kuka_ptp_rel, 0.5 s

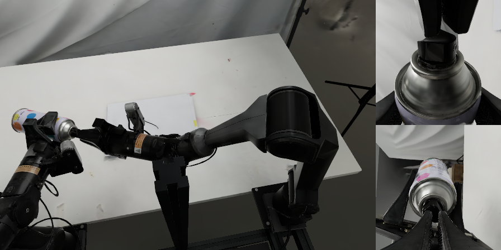R joints 72 108 -53 2 -46 86, 201 184 225, 40 91 -8, 2 -9 -100, 6. L joints -12 38 -6 -14 -14 102, 244 255 220, 96 -15 -22, -22 5 -98, 60. Camera -124 1 717, 53 -10 -84, -18 -98 0

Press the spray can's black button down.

R: PTP_REL {A1 0.01, A2 3.97, A3 -6.31, A4 0.17, A5 2.34, A6 -0.17}
R: GRIP(5.0)
L: PTP_REL {A1 0.56, A2 -0.22, A3 -0.28, A4 -0.09, A5 0.79, A6 0.07}
L: GRIP(18.0)
